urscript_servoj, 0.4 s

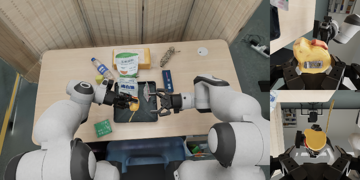R joints -3 2 -2 -154 83 87 -22, 344 -20 259, -5 100 0, -100 -5 0, 85. L joints -6 -9 12 -153 -64 96 -1, 332 67 266, -18 -93 -31, 12 -33 93, 69. Camera 34 48 1194, 38 1 -93, 0 -100 -1
servoj([-0.0504, 0.0411, -0.0267, -2.6932, 1.4507, 1.5213, -0.3814]) # right
rq_move(0) # right
servoj([-0.1010, -0.1655, 0.2180, -2.6635, -1.1168, 1.6708, -0.0188]) # left
rq_move(49) # left

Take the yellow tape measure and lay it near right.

servoj([-0.1020, -0.1508, 0.2170, -2.6529, -1.1158, 1.6711, -0.0170]) # left
rq_move(170) # left
